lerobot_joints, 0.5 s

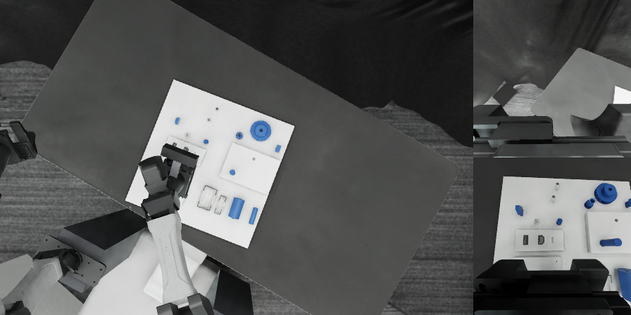R joints 46 128 104 -45 19 35, 359 75 31, 47 1 -88, 12 -99 5, 28. L joints 36 73 71 -41 0 2, 274 451 221, 60 43 -67, 57 -82 -3, 74. Camera 442 -57 1194, 4 2 -100, 47 -88 0
{"right_j1.pos": 45.8, "right_j2.pos": 128.5, "right_j3.pos": 103.7, "right_j4.pos": -44.6, "right_j5.pos": 19.1, "right_j6.pos": 35.0, "right_grip.pos": 38, "left_j1.pos": 36.1, "left_j2.pos": 73.2, "left_j3.pos": 71.3, "left_j4.pos": -40.6, "left_j5.pos": 0.1, "left_j6.pos": 2.2, "left_grip.pos": 100}

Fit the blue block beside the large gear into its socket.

{"right_j1.pos": 42.1, "right_j2.pos": 120.4, "right_j3.pos": 104.2, "right_j4.pos": -44.7, "right_j5.pos": 17.5, "right_j6.pos": 31.2, "right_grip.pos": 38, "left_j1.pos": 36.1, "left_j2.pos": 73.2, "left_j3.pos": 71.3, "left_j4.pos": -40.6, "left_j5.pos": 0.1, "left_j6.pos": 2.2, "left_grip.pos": 100}
